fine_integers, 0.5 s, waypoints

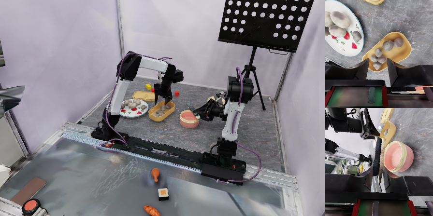R 245 -119 104, 30 94 -17, 33 -27 -90, 32. L 312 119 81, 23 36 -90, 48 -85 -22, 56. Camera -778 -256 817, 79 26 -56, 32 -95 0
24549,-11860,10383,-17708,-904,-5230,3211,31249,11889,8105,-27232,-6483,-4577,5596

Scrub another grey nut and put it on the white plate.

24553,-11877,10336,-17755,-850,-5169,0,31495,12103,5182,-27265,-6571,-4659,4730
